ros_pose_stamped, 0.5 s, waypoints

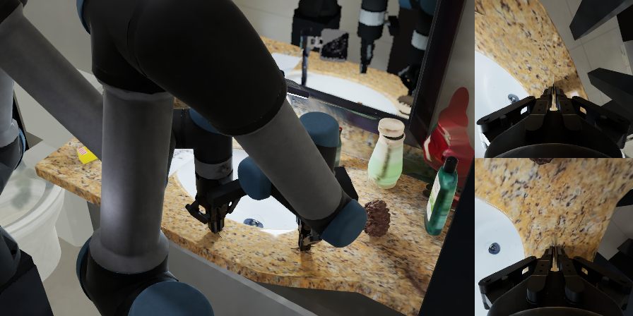R 410 -250 20, 0 0 -100, -74 -67 0, 7. L 347 -70 23, 0 0 -100, -90 43 0, 7. Camera -305 -554 852, 65 43 -62, 55 -83 0
right_pose: {position: {x: 0.4098, y: -0.2496, z: 0.0198}, orientation: {x: -0.914, y: 0.405, z: 0.000, w: 0.000}}
right_gripper: {position: 0.0071}
left_pose: {position: {x: 0.3470, y: -0.0698, z: 0.0234}, orientation: {x: -0.536, y: 0.844, z: -0.002, w: 0.000}}
left_gripper: {position: 0.0068}

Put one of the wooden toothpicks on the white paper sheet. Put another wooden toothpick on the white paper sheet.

right_pose: {position: {x: 0.4097, y: -0.2495, z: 0.0198}, orientation: {x: -0.915, y: 0.404, z: 0.000, w: 0.000}}
right_gripper: {position: 0.0001}
left_pose: {position: {x: 0.3468, y: -0.0695, z: 0.0197}, orientation: {x: -0.535, y: 0.845, z: -0.001, w: 0.000}}
left_gripper: {position: 0.0000}
